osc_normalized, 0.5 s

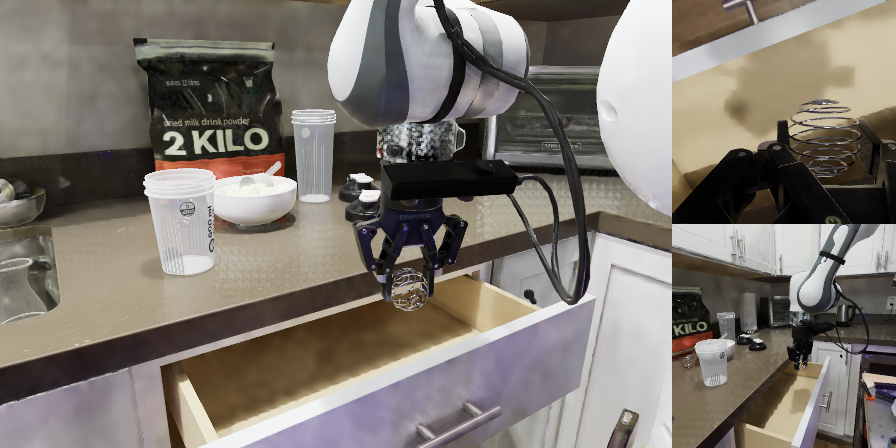R 373 -70 3, 0 0 -100, 32 95 0, 51. Camera -47 286 268, 82 -49 -31, -51 -86 0

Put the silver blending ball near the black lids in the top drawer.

[-0.005, 0.001, -0.390, 0.000, 0.000, 0.000, 0.76]
